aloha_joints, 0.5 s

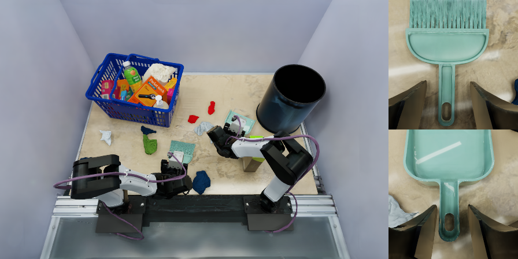R joints 42 96 40 -4 54 54, 312 -184 43, 75 -41 -53, -47 -88 1, 45. L joints -79 87 23 3 -51 -55, 158 83 19, 82 -15 -55, -18 -98 0, 61. Camera -163 9 978, 48 -1 -88, 0 -100 1
[-1.387, 1.518, 0.402, 0.046, -0.898, -0.964, 0.68, 0.732, 1.683, 0.692, -0.064, 0.940, 0.947, 0.50]

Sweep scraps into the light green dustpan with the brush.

[-1.380, 1.516, 0.400, 0.041, -0.873, -0.956, 0.63, 0.731, 1.683, 0.692, -0.059, 0.931, 0.947, 0.46]
